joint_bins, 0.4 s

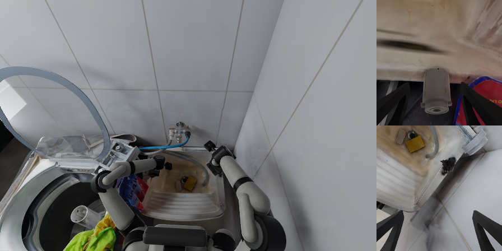R joints -149 35 -127 -97 110 48 -22, 361 -182 303, 32 -2 -95, 60 -77 22, 89. L joints 49 155 73 -121 48 61 -59, 428 219 54, -4 31 -95, -99 -12 0, 63. Camera -91 -49 1108, 66 4 -75, 4 -100 -1

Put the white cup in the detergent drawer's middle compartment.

128 128 128 128 128 128 128 253 124 118 117 122 122 121 129 182
